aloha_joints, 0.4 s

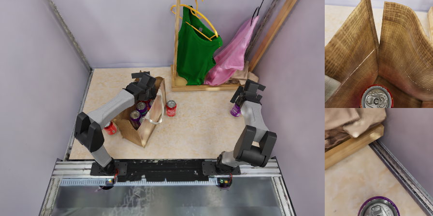R joints -20 82 56 -20 12 11, 334 -454 119, 56 -43 -71, -59 -81 2, 74. L joints -37 98 85 -40 -29 -34, 374 105 164, 70 8 -71, 12 -99 0, 74. Camera -159 -17 942, 50 3 -86, 0 -100 -3
[-0.639, 1.717, 1.480, -0.702, -0.508, -0.590, 1.00, -0.343, 1.426, 0.975, -0.357, 0.216, 0.200, 1.00]

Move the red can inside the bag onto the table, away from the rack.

[-0.615, 1.763, 1.427, -0.605, -0.517, -0.597, 1.00, -0.152, 1.212, 1.180, -0.888, 0.178, 0.108, 1.00]
